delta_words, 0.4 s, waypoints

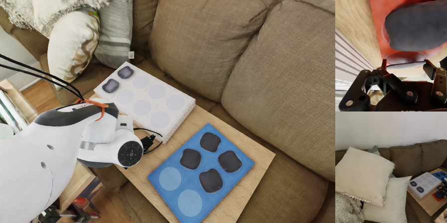R -309 668 302, -49 71 51, -72 0 -70, 75. Camera 880, -9 86 50, 99 11 0

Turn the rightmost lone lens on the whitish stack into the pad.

R right 1 up 5 near 2 tipaway 0 open 13
